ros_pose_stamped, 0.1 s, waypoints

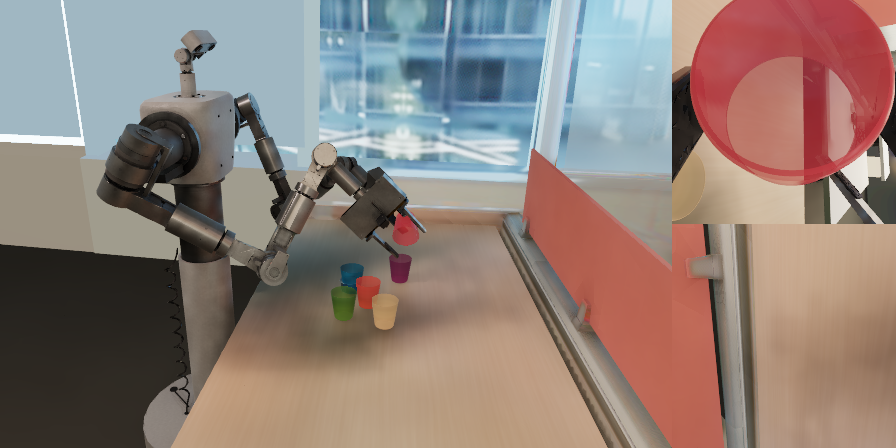R 630 -175 281, 73 -11 -67, -68 0 -74, 94. L 622 -4 275, 56 -75 -35, 1 -41 91, 62. Camera 568 -1498 808, -9 93 -34, 100 10 0
right_pose: {position: {x: 0.6304, y: -0.1747, z: 0.2809}, orientation: {x: -0.630, y: 0.662, z: -0.319, w: 0.249}}
right_gripper: {position: 0.0938}
left_pose: {position: {x: 0.6217, y: -0.0037, z: 0.2751}, orientation: {x: 0.804, y: 0.161, z: 0.245, w: 0.517}}
left_gripper: {position: 0.0622}

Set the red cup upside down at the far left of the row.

right_pose: {position: {x: 0.6310, y: -0.1807, z: 0.2869}, orientation: {x: -0.631, y: 0.662, z: -0.320, w: 0.250}}
right_gripper: {position: 0.0939}
left_pose: {position: {x: 0.6231, y: 0.0025, z: 0.2831}, orientation: {x: 0.833, y: 0.145, z: 0.256, w: 0.469}}
left_gripper: {position: 0.0442}
